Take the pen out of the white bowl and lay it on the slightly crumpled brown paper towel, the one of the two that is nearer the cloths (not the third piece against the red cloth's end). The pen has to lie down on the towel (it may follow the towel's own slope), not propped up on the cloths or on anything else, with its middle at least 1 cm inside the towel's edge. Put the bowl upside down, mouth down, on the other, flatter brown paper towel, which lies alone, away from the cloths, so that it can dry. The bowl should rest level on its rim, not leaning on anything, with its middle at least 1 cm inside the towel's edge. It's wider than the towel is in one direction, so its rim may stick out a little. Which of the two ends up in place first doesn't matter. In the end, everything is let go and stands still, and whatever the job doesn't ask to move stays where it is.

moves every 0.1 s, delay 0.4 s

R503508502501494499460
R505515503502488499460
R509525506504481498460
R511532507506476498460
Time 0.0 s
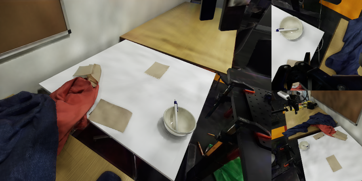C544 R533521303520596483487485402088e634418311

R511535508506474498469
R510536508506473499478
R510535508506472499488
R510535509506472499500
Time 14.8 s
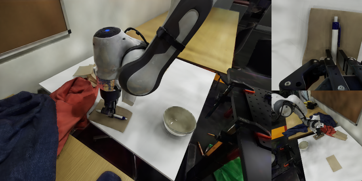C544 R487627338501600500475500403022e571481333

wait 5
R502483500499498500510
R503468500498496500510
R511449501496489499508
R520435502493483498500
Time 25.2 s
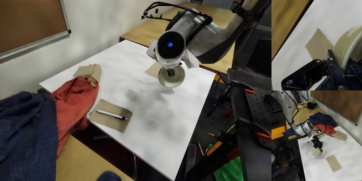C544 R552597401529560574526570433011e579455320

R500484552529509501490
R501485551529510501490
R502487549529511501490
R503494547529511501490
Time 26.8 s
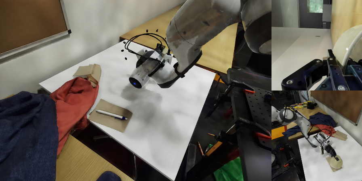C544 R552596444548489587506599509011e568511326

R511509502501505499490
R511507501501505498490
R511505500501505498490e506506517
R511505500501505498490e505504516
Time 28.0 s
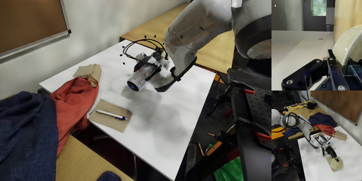C544 R553600445552486584507599513011e571517332

R501502498
R500502499
R500502499
R501502499
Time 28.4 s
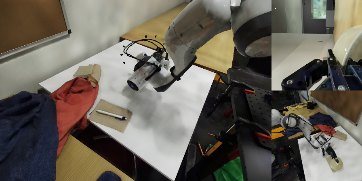C544 R554600445553486584507599512011e571517333

hold
hold
hold
R500502499499500500514
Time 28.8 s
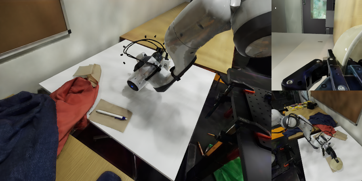C544 R554600445553486584508599512011e571517333

R500503498499500501507
R499503498498500501507
R499502499
R497500499498500502505
R496502498497500503505e500491506
R495503496497500503508e500489507
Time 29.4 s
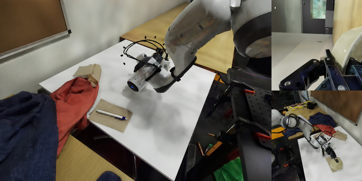C544 R554602444553487584508599511018e571518333

R495500497497500503500
R496501497496501505508
R496499498495501506505
R495501497494501507509
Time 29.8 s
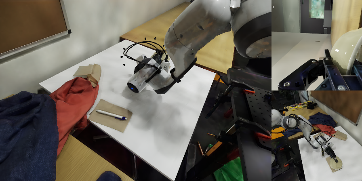C544 R554604443552488584508599509024e571517333

R495499498493500507505
R495500497491500508510
R497498497491500508507
R497499496489501509512
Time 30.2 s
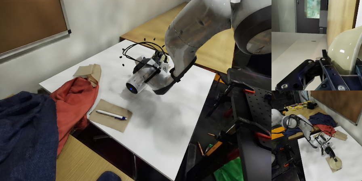C544 R552606441553493584506600504034e571516334

R499497496490501509507
R499499496489501510513
R501497496489501510508
R501497497489501510514
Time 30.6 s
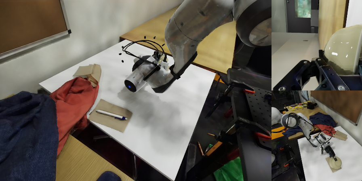C544 R550609440553504585500600496046e570511335

R502496497489502509507
R503497497490502509513
R503498497490502508507
R504499498490501508515
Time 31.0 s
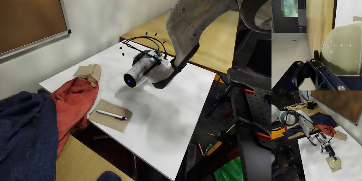C544 R549612438552518584493598484061e570505337

R504499498490501508510
R502498497490501507510
R501497495491501507500
R500495494492501506505
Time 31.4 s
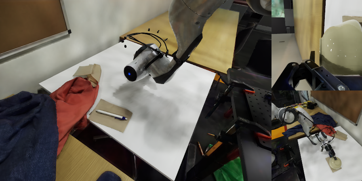C544 R548615437551530581486595474074e571499339

R499495494492501505500
R498494492494501504500
R497492490496501503500
R496491488
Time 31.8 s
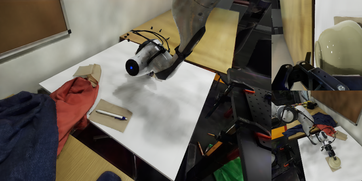C544 R547618435549540578479592466085e572495342

R495490486
R494489485
R494489483
R493487480
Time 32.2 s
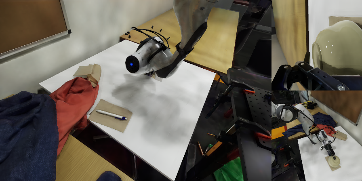C544 R545619432547545576477589461087e572492342

R492485477499502500500
R490476475495502503500
R489467473492502505500
R490452474487502508500
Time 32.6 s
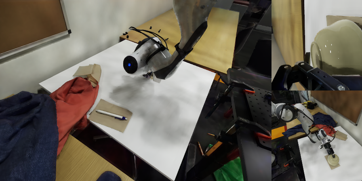C544 R542619428546547575476588460087e572491341

R491440476483502510500
R497432480480502512500
R503428485479502513500
R510445490484502509500
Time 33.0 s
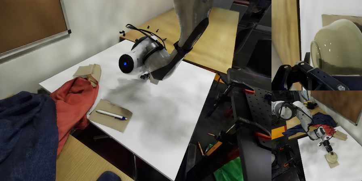C544 R536616420544553572473585455087e573484340

R515465492490502505500
R516484492495501502500
R514497492497501501500
R511500494
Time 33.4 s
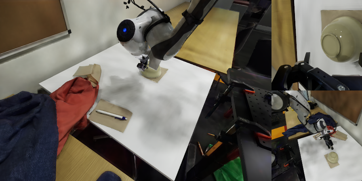C544 R531598416537570561463572441087e578467342

R509497498
R506495500
R504493502
R503495503
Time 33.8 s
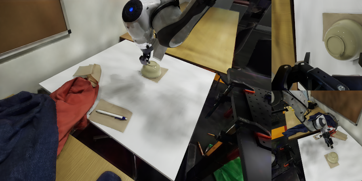C544 R533596414536573558463569438087e583460343

R502497502
hold
hold
R499502500
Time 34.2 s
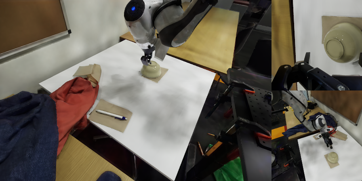C544 R535594414536573557461568438087e583459343

R499502500
R498502500
R498502500
R498502500
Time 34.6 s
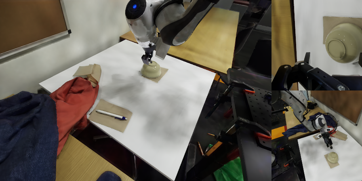C544 R535594414536573557461568438087e584458342

R498502500
R498502500
R498502500
R498501500
R498501501
R498501501
R499501501
R499501501
R499500502
R499500502
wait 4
R499501499499505502460
R498503498499510505460
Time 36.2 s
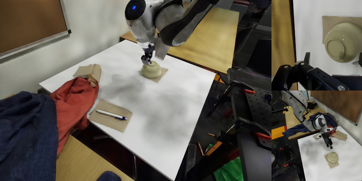C544 R535595414536573557461568438087e584458342

R497506496498516508460
R496508496498519510462
R496509495497521511471
R496510495497522511481
R495511494496523511490
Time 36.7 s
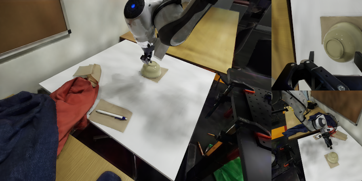C544 R534595413537575554453566441065e583459343

R495511493496523512500
R495511493496524512500
R495510492496523512500
R493510492496523512500
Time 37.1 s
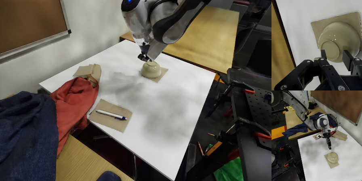C544 R533598412539581544434558451036e583461345

R493510492496523513500
R492511492496523513500
R493511492496523513500
R493511492496523513500
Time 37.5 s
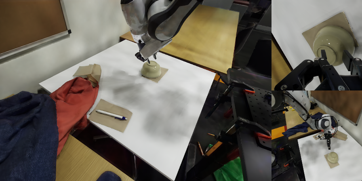C544 R532600410538587533419548467036e584462348

R492511492496523513500
R492511491496523513500
R493511491496523513500
R494511490496523513500
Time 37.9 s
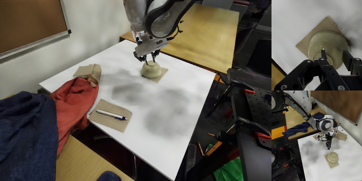C544 R530603409533592522408536487036e585463351

R495512490496523513500
R497513489496523513500
R497514488495523513500
R498518488495523513500
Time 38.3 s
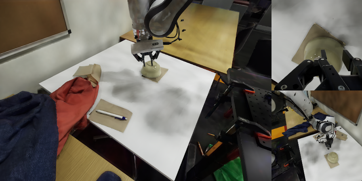C544 R527607408525596513403524508036e587464354

R499521489495523513500e506504510
R501528491496520512500e503511511
R502532492497517510500
R503532494497514507500
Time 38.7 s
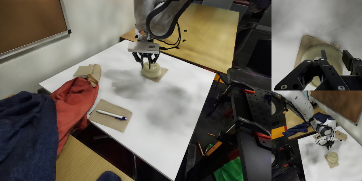C544 R525611407514599506405512530036e588466357

R503523495498509505500
R501518496498506504500
R498514497498505503500
R497512497498504503500
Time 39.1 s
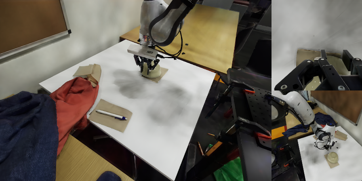C544 R525620406504600501412503547036e588470360

R496510497498503503500
R496509497499502502500
R496509497
R496509498
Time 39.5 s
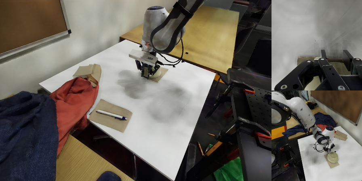C544 R527626405502600501414502551036e587474361

R496509498
R496510498
R496507498
R497504498
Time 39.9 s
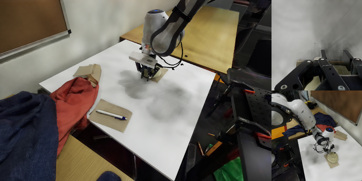C544 R526629405502600501415501552036e587476362

R497504497
R498504497
R498504497
R498504497
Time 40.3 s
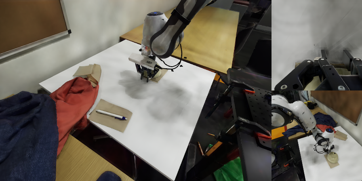C544 R526630405502600501415501552036e587477362

R498504497
R498504497
R500504502
R502504506
R504504511
R507504514
R509503517
R510503517
R511504517
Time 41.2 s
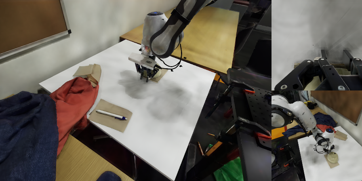C544 R526630406501600500415500553036e587478363

R511504516
R511504515499497499500
R511504514499497499500
R512504513499497498500
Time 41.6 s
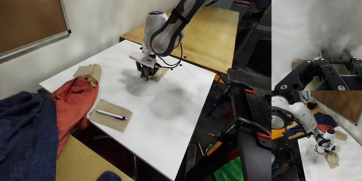C544 R527630410500600500416499555036e589478364

R512504513499497498500
R500500500500500500500
hold
R500499498
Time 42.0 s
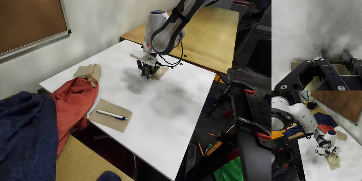C544 R528630413499600501417499555036e590479366

hold
R501498500
R501497501
R503497503
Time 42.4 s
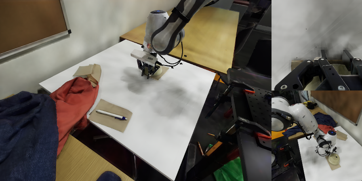C544 R528630413499600501417499555036e590479366

R504497506
R505497508
R506497510
R507497511
R507497512
R506497510
R505497507
R504497505
R504497503
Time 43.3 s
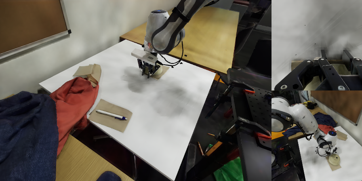C544 R529630416498600501418498557036e590479367

R504497503
R504497503
R503497503
R503497502
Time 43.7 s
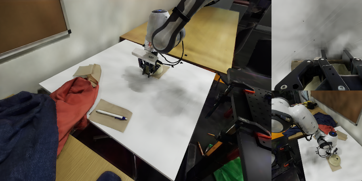C544 R529630417498600501418498557036e591480368

R501498500
R501498498
R500498498
R500498498
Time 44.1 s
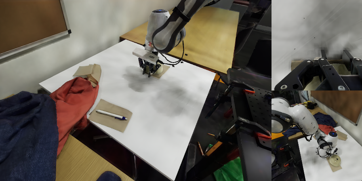C544 R530630418498600501417498555036e591480368

R500498498
R500498498
R500498499
R500498499
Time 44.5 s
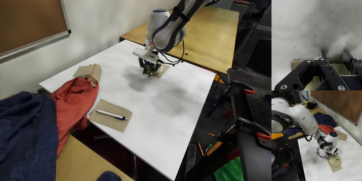C544 R530630418499600501417499555036e591479368

hold
hold
hold
hold
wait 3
